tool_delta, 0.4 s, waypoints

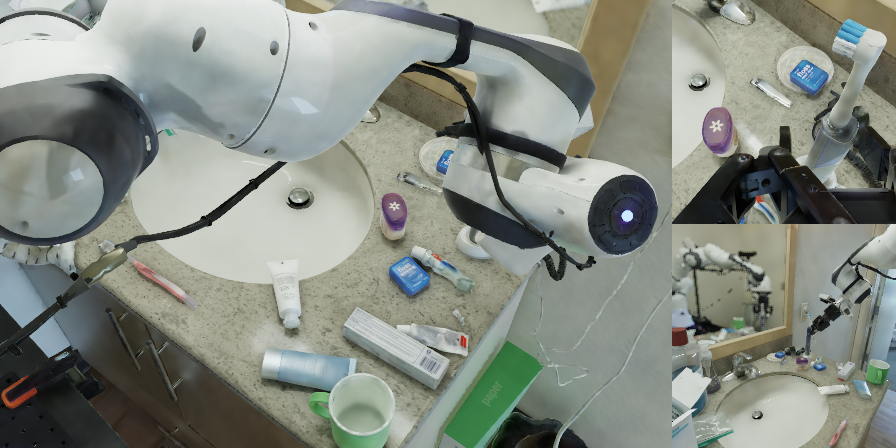R 204 718 613, -11 70 71, 99 2 14, 55. Camera 874, 0 80 60, 100 0 0

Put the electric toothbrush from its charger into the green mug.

R497505514497499498501
